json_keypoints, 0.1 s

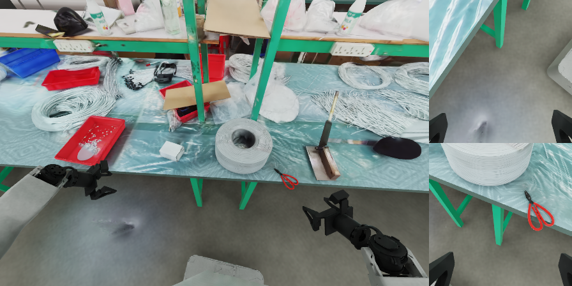R 396 -249 258, 67 41 -62, 52 -86 0, 89. L 348 570 176, 34 -40 -85, -76 -65 1, 89. Base. Head 12 54. Camera 147 71 885, 57 12 -81, 20 -98 0
{"right": {"points": [315.2, -297.5, 332.8, 367.2, -202.1, 258.1, 423.8, -295.7, 258.0]}, "left": {"points": [307.3, 618.4, 278.3, 306.2, 534.3, 176.7, 389.4, 605.3, 175.9]}, "base": [0.0, 0.0, 0.000], "head": [0.205, 0.942]}

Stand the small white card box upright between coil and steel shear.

{"right": {"points": [315.4, -297.6, 332.9, 367.3, -202.1, 258.2, 424.0, -295.7, 258.0]}, "left": {"points": [307.5, 618.3, 278.5, 306.1, 534.3, 176.8, 389.4, 605.1, 175.9]}, "base": [9.3, -1.6, -0.005]}
